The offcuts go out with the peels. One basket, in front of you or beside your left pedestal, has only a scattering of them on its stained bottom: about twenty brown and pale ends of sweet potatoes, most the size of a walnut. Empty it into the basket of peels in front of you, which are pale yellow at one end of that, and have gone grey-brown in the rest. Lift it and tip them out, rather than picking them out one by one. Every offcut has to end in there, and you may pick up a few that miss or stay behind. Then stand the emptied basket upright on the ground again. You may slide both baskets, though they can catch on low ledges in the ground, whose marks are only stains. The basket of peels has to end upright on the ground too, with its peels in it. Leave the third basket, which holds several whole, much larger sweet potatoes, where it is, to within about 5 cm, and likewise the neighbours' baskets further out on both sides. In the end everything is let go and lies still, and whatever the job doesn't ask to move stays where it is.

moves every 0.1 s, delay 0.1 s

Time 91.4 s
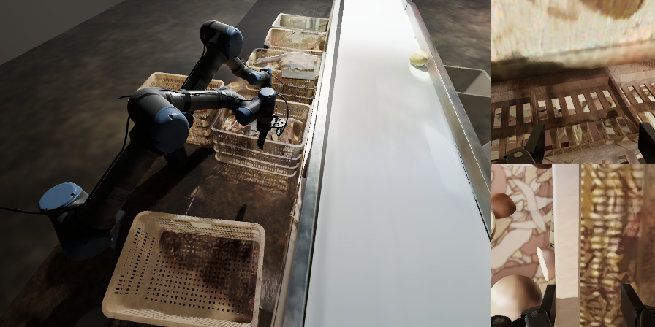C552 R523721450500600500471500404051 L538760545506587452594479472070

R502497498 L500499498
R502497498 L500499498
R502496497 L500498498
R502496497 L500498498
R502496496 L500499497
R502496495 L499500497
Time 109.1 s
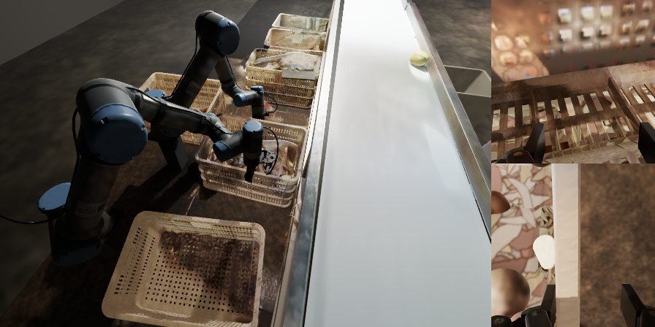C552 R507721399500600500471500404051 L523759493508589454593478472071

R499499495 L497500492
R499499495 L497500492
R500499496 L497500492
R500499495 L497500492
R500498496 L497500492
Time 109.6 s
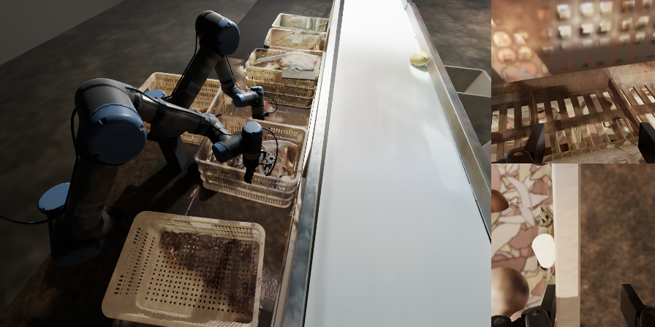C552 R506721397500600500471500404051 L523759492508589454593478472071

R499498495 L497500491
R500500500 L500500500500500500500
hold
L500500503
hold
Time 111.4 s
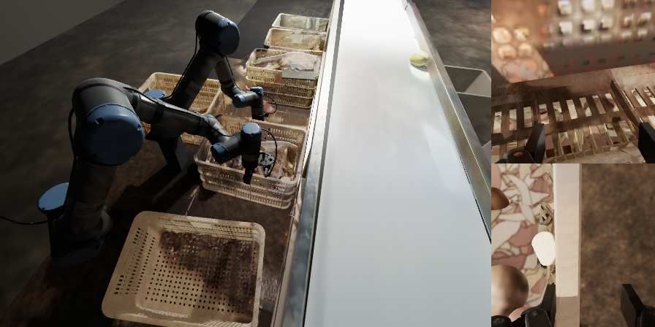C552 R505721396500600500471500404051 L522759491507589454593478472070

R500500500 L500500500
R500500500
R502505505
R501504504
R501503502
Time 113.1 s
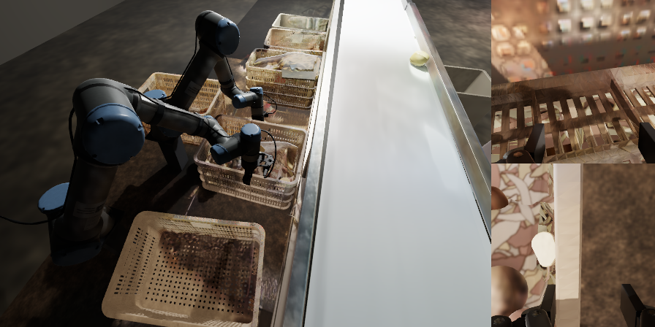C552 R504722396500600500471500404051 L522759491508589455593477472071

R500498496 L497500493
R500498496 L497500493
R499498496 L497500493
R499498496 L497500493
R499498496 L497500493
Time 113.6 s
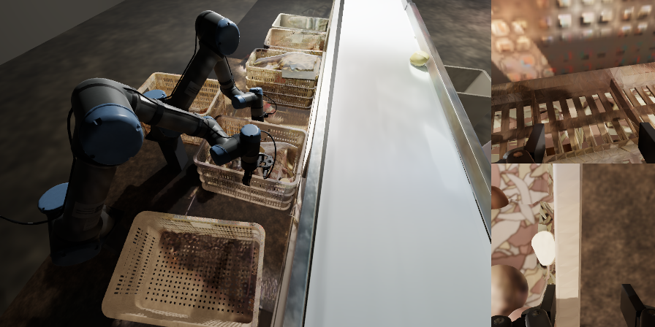C552 R504722395500600500471500404051 L522759489508589455593477472071

R500498495 L497500492
R500498495 L497500492
R500498495 L497500492
R499499496 L497500493
R499499495 L497500493
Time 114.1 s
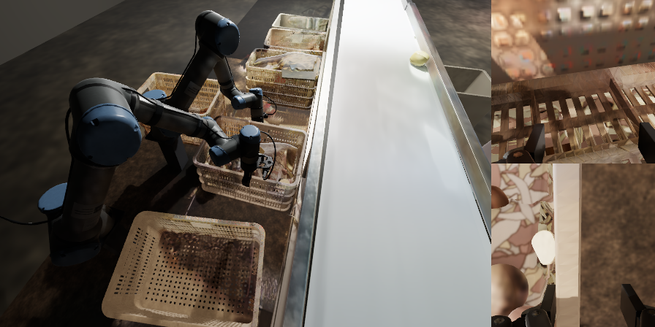C552 R504722393500600500471500404051 L521759488508589455593477472071

R499499495 L497500492
R499499494 L497500492
R499499494 L497500492
R499499494 L497500492
R500500500 L500500500
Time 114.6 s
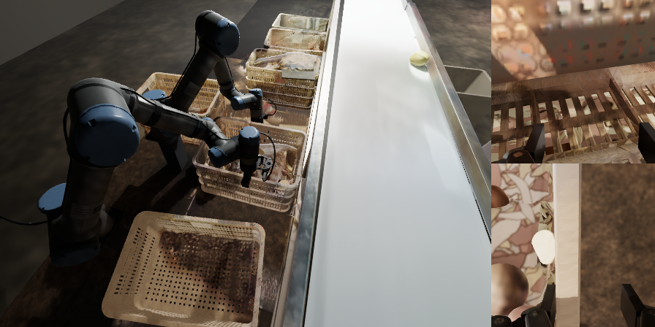C552 R503722392500600501471501404051 L521759487508589455593477472070

hold
L502500507
L502500505
L502500504
hold
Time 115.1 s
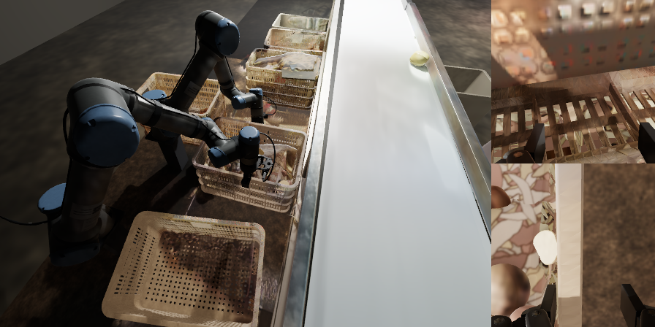C552 R503722392500600500471500404051 L521759488508589454593478472070

hold
R500500499 L500500499
R499500498 L499500498
R499500497 L499500497
R499499497 L498500497
R500498497 L499499497
R500498496 L499499497
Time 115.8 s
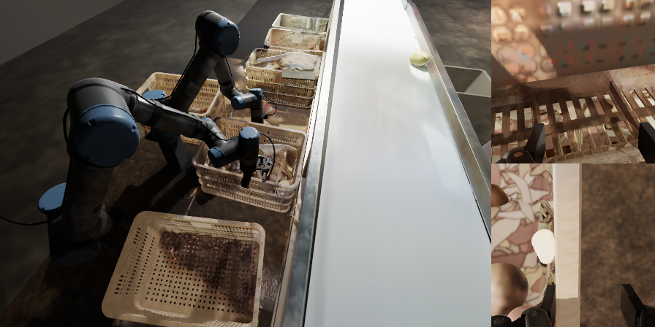C552 R503722391500600500471500404051 L521759487507589454593478472070

R500498495 L500499497
R499498494 L500499498
R499498494 L499499498
R500498493 L499499497
R500498493 L499498497
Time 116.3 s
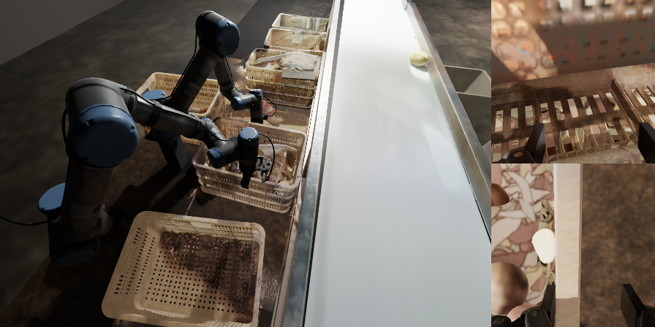C552 R502722391500600501471501404051 L520759486507589454593478472070

R500498493 L500498497
R500500500 L500500500
R500500500
R502502503
R501500502
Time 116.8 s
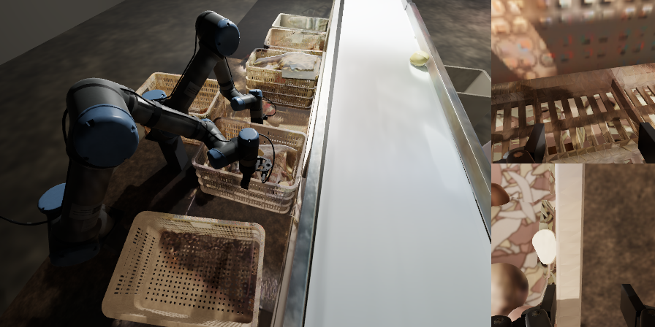C552 R502722391500600500471500404051 L520759485508589454593478472070

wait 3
R500496501 L500499503
R500492501 L500498506
R500481502 L500496516
R502472502 L500495524501499501500
R502465503 L498494532506492506500
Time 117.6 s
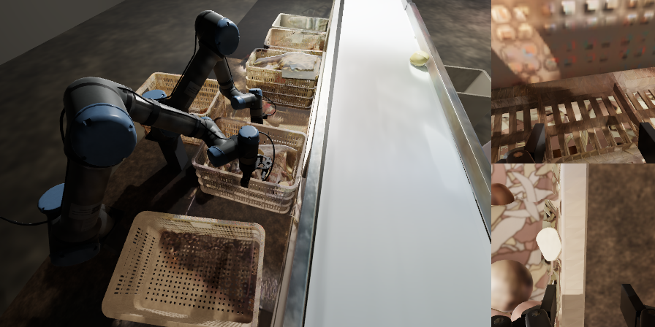C552 R502718392500600500471500404051 L520759490507589454594478472070

R502464502 L495495534511485511500
R501465501 L491495534515479516478
R501467501 L489496532516478517478
R500470500 L488497528517477518479
R501472499501500499500 L487497526517477517493
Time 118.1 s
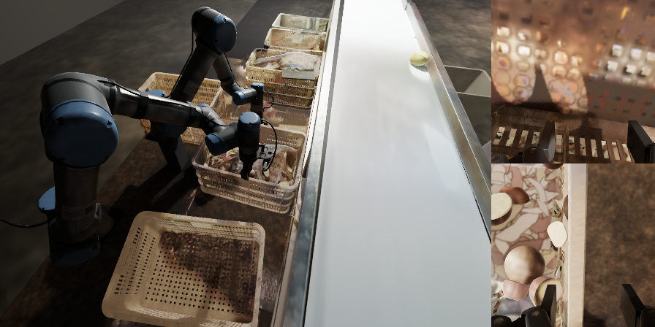C552 R503703392500600500471500404051 L516757505496597475600504500048

R500474498503499499500 L486498522517477517500
R501475498504499498500 L485498521516477517500
R501476497505500497500 L485499518516477518500
R500477497505500497500 L485500517516477518500
R500477496505500497500 L484502515517477518500
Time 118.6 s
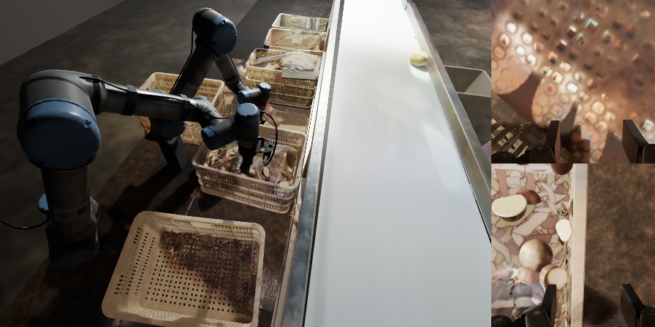C552 R503692391503600506472506404051 L509757514474596495588526539049

R500477496505499497500 L483502514516477518500
R501477495506500496500 L483502513516477518500
R500476494506500496500 L483502512516477518500
R500475493507500496500 L482503510517477518500
R500474493506499496500 L481504509516477518500
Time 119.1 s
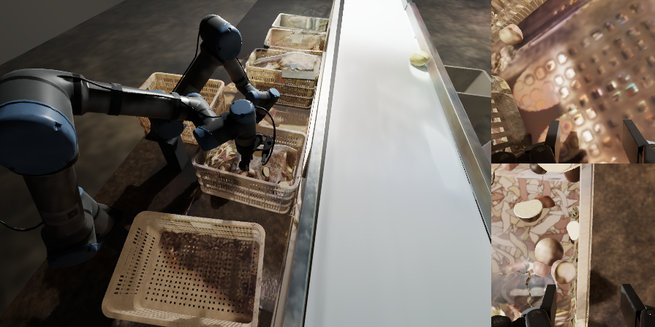C552 R503682389508599514473516405051 L501758520447585504558533574049

R500474492507499496500 L481504507516477518500
R499473491507500495500 L481504506516477518500
R499472488508500495500 L479505505517477518500
R499470487507500495500 L477506505517477518500
R498467483508499495500 L474508503516477518500
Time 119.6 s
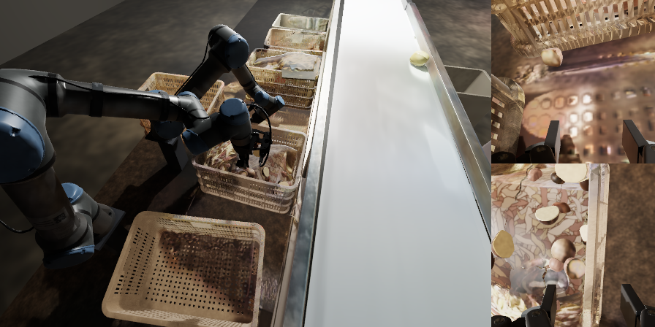C552 R503670385515596525475529407051 L492760523424565500518521596049

R497466480508499495500 L472509501516477518500
R496464474508499495500 L469512498515480516500
R495465472507500495500 L467513496513482514500
R494469471506500496500 L470513495508489508500
R494475474505500497500 L474512495503495504500
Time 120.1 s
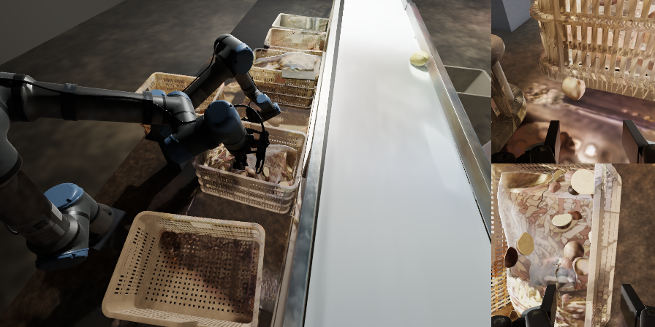C552 R501655375522591536478541411051 L478765522413547487485500599049

R496484481503500499500 L482509495
R497490487 L487506496
R499496494 L494502498
R500496497 L497501499
R500498499
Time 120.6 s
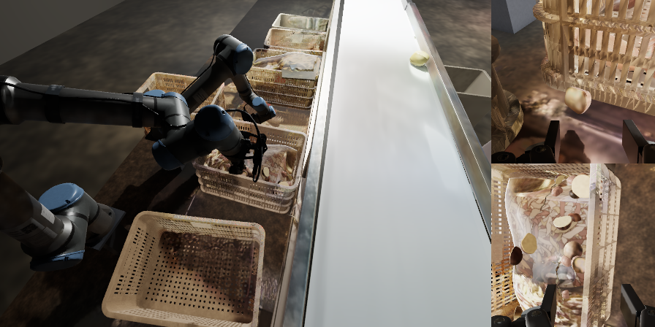C552 R500651369523589538479543412051 L473767521412546487485500599049

R500498499
R500498499
hold
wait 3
L496502499500501500495
L492504497500502500495
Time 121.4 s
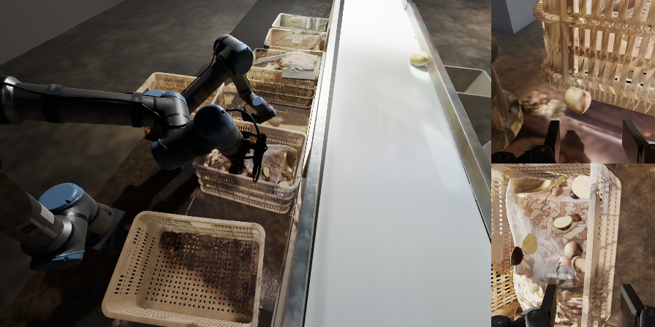C552 R500650369523589539479543412051 L473767521412546487486500599049

L485507495500503500495
L481509493500503500500
L478510492500504501500
L478511493500504501500
L481510494500504501500
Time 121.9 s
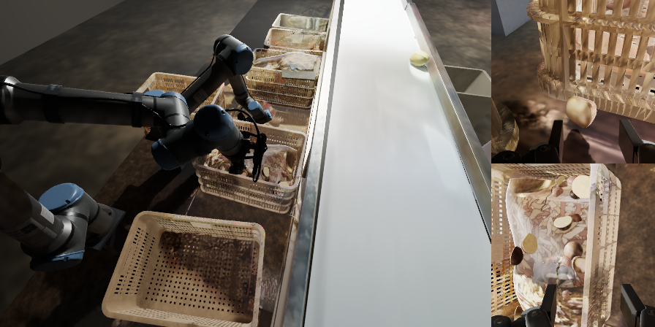C552 R500650369523589539479543412051 L464771518411546492491500600044

L483508494
L489505496500502500500
L492504497
L497502499
L498501499
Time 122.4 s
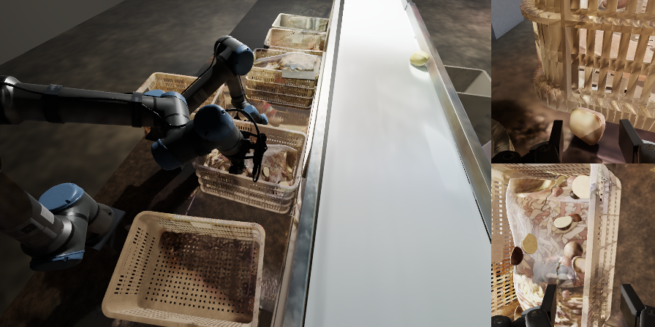C552 R500650369523589539479543412051 L459774516411546495494500600044

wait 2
L499501500
L498501500
L497502500
L497502500
L498502500
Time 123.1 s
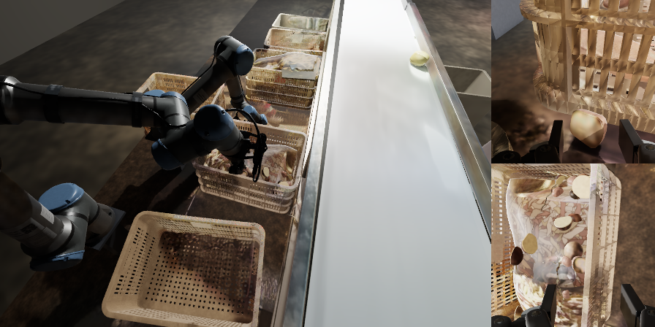C552 R500650369523589539479543412051 L458774516411546495494500600044

L498501500
L497501500
L497501499
L497501499
L498502500
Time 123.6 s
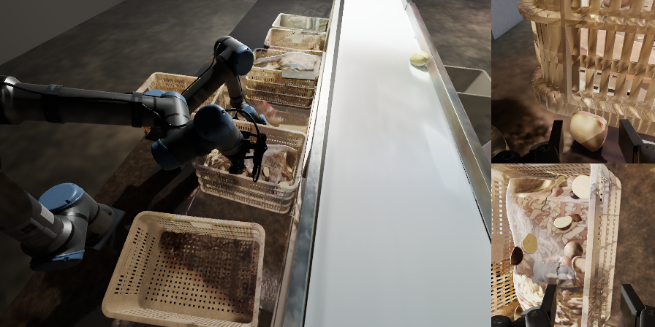C552 R500650369523589539479543412051 L457775516411546495494500600044

L497502500
L497502500
L497501500
L498501500
L498501500
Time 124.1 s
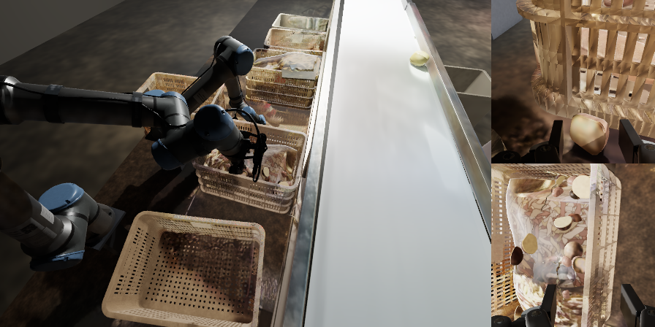C552 R500650369523589539479543412051 L456775516411546495494500600044

L498502500
L497502500
L497502500
L497501499
L497501499
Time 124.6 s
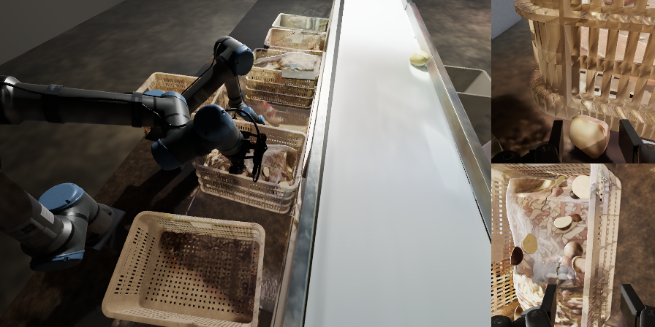C552 R500650369523589539479543412051 L455776516411546495494500600044

L497501500
L498501500
L498501500
L498501499
L497502500
